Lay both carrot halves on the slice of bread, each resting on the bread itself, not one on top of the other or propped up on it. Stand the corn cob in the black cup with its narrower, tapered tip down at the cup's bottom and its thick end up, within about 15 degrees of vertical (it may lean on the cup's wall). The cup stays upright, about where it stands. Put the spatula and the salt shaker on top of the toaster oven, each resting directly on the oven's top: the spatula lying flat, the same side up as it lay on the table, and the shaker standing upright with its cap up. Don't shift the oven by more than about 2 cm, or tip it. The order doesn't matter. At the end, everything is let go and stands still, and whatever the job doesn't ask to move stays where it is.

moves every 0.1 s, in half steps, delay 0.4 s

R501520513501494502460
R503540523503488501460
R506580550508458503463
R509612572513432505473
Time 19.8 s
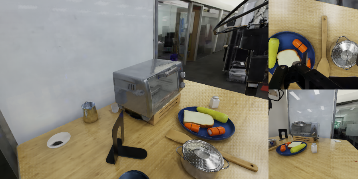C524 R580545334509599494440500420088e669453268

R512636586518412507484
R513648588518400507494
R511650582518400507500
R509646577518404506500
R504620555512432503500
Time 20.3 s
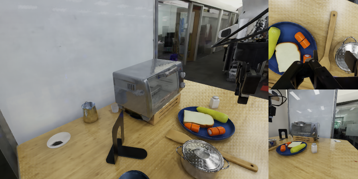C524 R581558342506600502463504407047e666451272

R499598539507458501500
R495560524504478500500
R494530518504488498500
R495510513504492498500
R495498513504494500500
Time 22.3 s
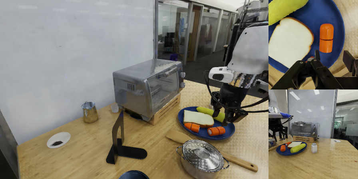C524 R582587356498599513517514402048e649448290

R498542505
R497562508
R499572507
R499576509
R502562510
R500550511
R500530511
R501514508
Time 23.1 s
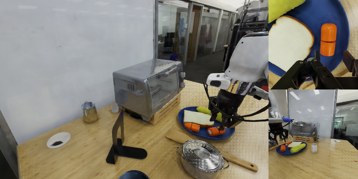C524 R582596357497599513519514403048e642448295

R500504506
R502498506
R502498504
R503498503
hold
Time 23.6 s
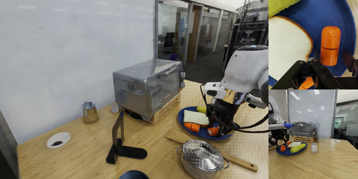C524 R581602358498599513520513403048e635450301

hold
hold
R498498496
R498500496
hold
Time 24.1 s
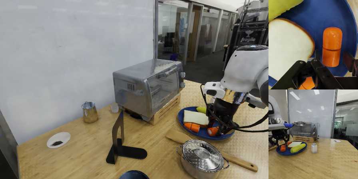C524 R582602359498599513517513402048e635450301

hold
hold
hold
R501498497500498500460
R501498497500498500460
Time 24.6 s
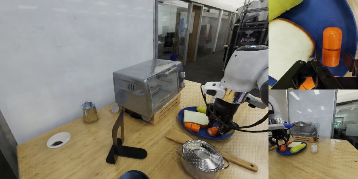C524 R582602358498599513517513402048e635450301

R501498497500498500460
R502498499500498500466
R502498499500500500469
R502498499500500500469
R502478499500500500469
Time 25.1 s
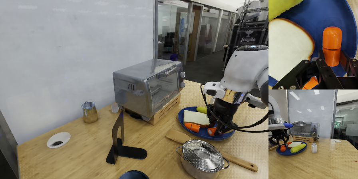C524 R581602358498599513517513402031e635450301

R502458499
R502444506500488500490
R503436512500476500490
R502446525499448498490
R502460536497424499490
R500478546495408498490
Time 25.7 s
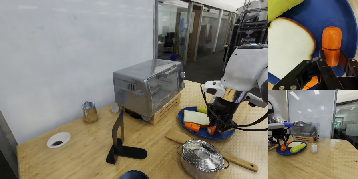C524 R581599359497599514518514403031e637449300

R495490550495398498490
R490500554495394498490
R486506558494390496490
R485520556496406495490
R484530555496422495490
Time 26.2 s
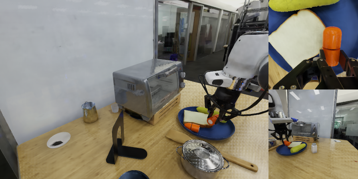C524 R582592366491599513558516420031e643448297

R486538539497450497490
R487542525497472497490
R488532512497486497490
R489522509498492496490
R489510509
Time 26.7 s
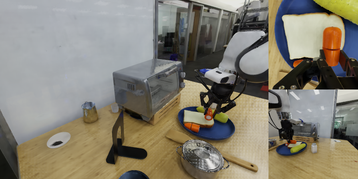C524 R582593374486599507590515460031e639449302

R489506509
R489504511
R491504510
R492504508
R493504505
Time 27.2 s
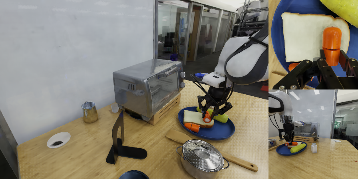C524 R581597375488599505593513465031e633451304

R496504502
hold
hold
hold
hold
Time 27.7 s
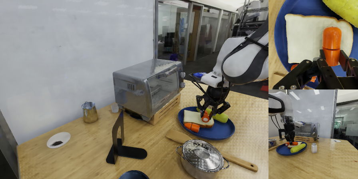C524 R580597376488599506593513466031e632451305

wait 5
R501496497498500501514
R502496499499500503512
R500496500499500503512
R500496500501500502505
R500496500
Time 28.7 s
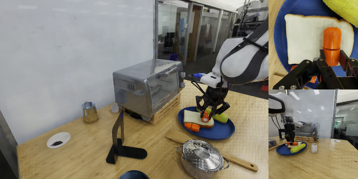C524 R580598376488599505593513466031e631451305

R500496500
hold
hold
hold
hold
hold
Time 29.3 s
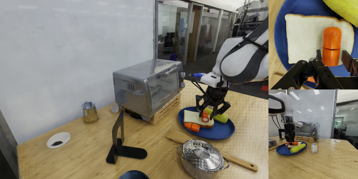C524 R580597376487599505593514466043e631451305

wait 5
R502480499
R504460498
R499450492497518499500
R490444482496538500500
R482454477494568500505
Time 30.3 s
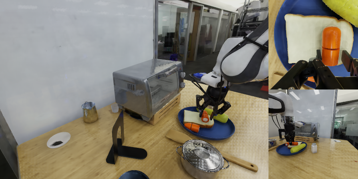C524 R580597376487599505593514466043e633451304

R475464472491590499505
R470476471490602498500
R469484472490608496500
R468486476490608496500
R468486481489610494500
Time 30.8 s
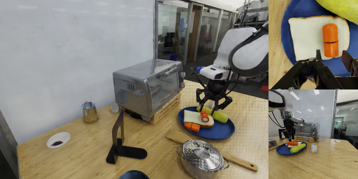C524 R578588375489599506581513444048e640449301

R466486486489612494500
R464484487491614493500
R462488488491612493500
R462490488491612493500
R459494485491606493500
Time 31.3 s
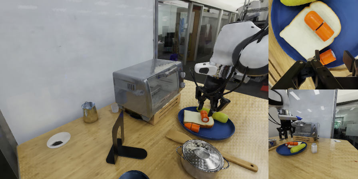C524 R573585369493600505527507404048e641449299

R456500484490602491500
R463518490492572492500
R470534495495544493500
R478536500496524495500
R482530503496514495500
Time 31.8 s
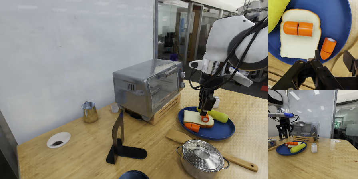C524 R568582365497600502460501408048e639449298

R480522504497510499500
R478516505497508499500
R478512505498508501500
R478512505498508501500
R480512504
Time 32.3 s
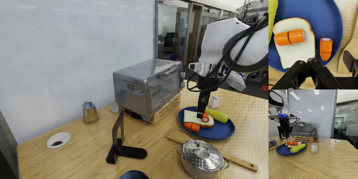C524 R567585364500600501446501416048e637449299

R486510504
R493508503
R498502501
R500498500
R502496499
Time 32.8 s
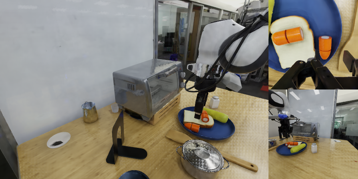C524 R564586364500600500444500417048e634450300

R502496499
R503496497
R503496497
R503496497
R503496497
R503496497
R503496497
R503498497
R503500497
R505500496
R505502496
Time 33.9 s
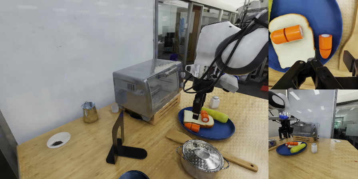C524 R563586365500600500443500418048e633450301

R503502497
hold
hold
hold
hold
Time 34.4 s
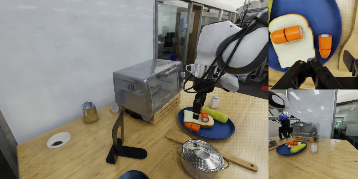C524 R564586364500600500443500418048e633450300

R499508503500498500500
R499516503500496500500
R498540505500492500500
R497562508500486500500
R497576508500488500500
R495582509501492497500
R495572509
R493558509
R493540509
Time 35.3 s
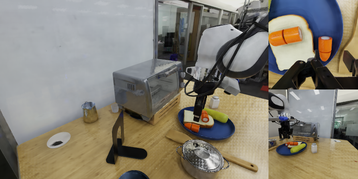C524 R564591364499600500446499416048e631451302

R494524511
R492514512
R492510512
R492508512
R492508512
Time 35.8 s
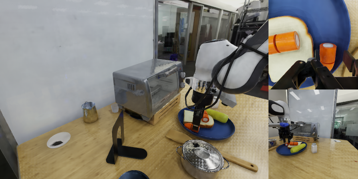C524 R565600363501600500447500415048e624453305

R493508509
R493508509
R496506506
R498504505
hold
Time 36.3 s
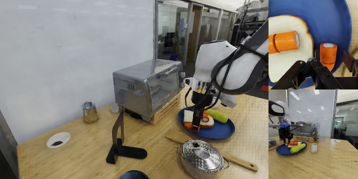C524 R564600364500600500448500415048e623453306

hold
hold
hold
hold
hold
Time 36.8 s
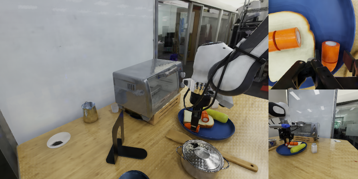C524 R564601365501600500448501415048e622454307

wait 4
R501498497498500501460
R501496497498500501460
R501496497500500500460
R501496497500500500465
R501496497500500500469
R501498497500500500469
R501498497500500500469
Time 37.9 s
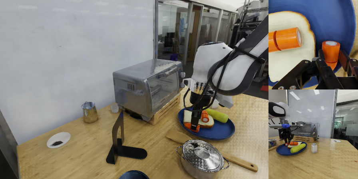C524 R564601365500600500448500415031e622454307

R503498497
R503500497
R503500497
R503500497
R503500497
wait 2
R502480499
R500460500
R503446507500512500490
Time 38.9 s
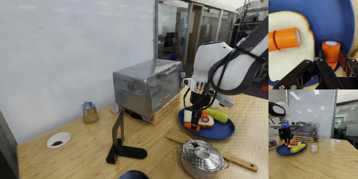C524 R563601365500600500448500415031e623454306

R506440515499526498490
R512452528501556497490
R515466539500582496490
R516482548502598495490
R516492552502604495490
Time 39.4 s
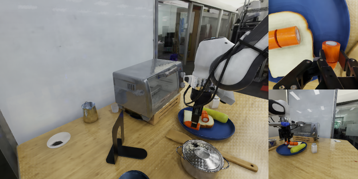C524 R563595364499600499444499417031e626452305

R514500555501606493490
R513504555500608494490
R512508558500610494490
R510514559500610494490
R509524557500592494490
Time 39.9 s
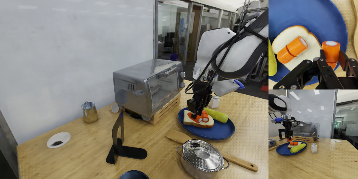C524 R566590370498600499408498461031e630451304

R507534552500574494490
R502540540500548494490
R497544529498528494490
R490536524498516496490
R490526522501510497490
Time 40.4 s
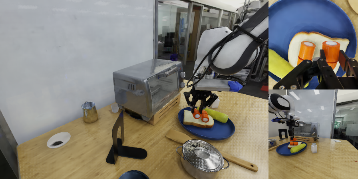C524 R569591377498600500402498522031e628452306

R488518523502508499490
R488512523502506499490
R489512520502506499490
R489512520502506499490
R492512517
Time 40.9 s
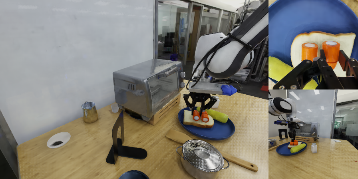C524 R570595378501600498405501531031e625454308

R494510511
R494506507
R496502502
hold
R498496496
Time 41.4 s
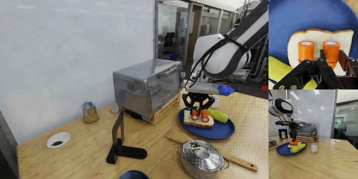C524 R569596381501600499406501534031e623454309

R500496496
R501496497
R503498497
R503498497
R503498497
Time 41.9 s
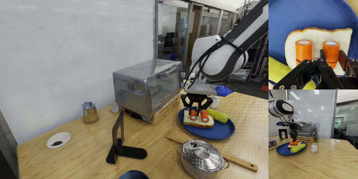C524 R568597381501600499406501534031e622455310

R503498497
R503498497
R503496497501500502514
R503496497501500502512
R503496497500500500512
R503498497500500500506
R503498497
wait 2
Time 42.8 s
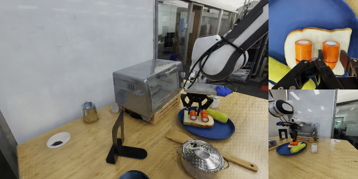C524 R568596381501600500406501534043e622455310

hold
hold
R500482500
R501462502
R505448485500494500500
